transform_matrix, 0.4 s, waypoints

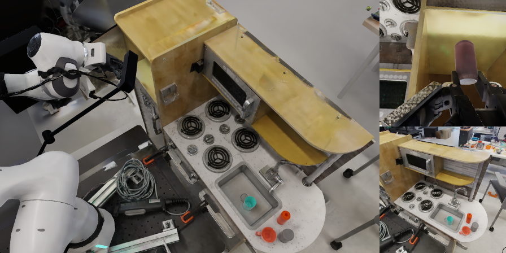R 368 404 378, 67 5 -74, -10 99 -2, 27. Camera 181 -303 1152, 27 42 -86, 84 -54 0
matrix: -0.736 -0.098 0.670 0.368 -0.088 0.995 0.048 0.404 -0.671 -0.023 -0.741 0.378; gripper: 0.027

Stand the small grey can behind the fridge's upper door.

matrix: -0.729 0.137 0.671 0.422 0.103 0.991 -0.091 0.410 -0.677 0.003 -0.736 0.283; gripper: 0.000
